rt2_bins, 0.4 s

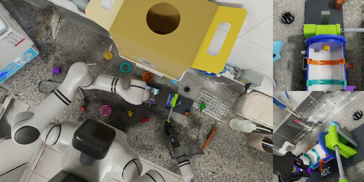R 206 -276 69, 65 56 -51, 6 -70 -71, 16. L 285 -142 65, 2 -26 -97, -100 -8 0, 15. Camera 216 -84 933, 10 4 -99, 41 -91 0

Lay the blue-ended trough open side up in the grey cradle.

0 137 129 128 128 128 129 255 128 128 127 128 128 128 255
